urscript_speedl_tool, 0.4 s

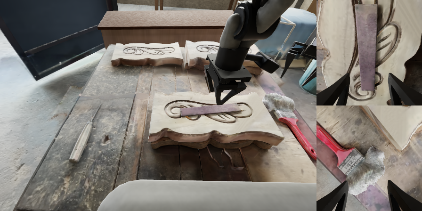R 399 273 373, -20 95 -22, -73 0 68, 53. L 157 277 305, 1 100 -1, 9 -1 -100, 50. Base. Camera 407, 1 72 69, 100 -1 0

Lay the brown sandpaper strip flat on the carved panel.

speedl(in_tool([0.000, 0.000, 0.000, 0.00, 0.00, 0.00]), a=5) # right
rq_move(103) # right
speedl(in_tool([-0.002, -0.002, -0.024, 0.02, -0.01, 0.00]), a=5) # left
rq_move(110) # left
set_base([0.000, 0.000, 0.000])
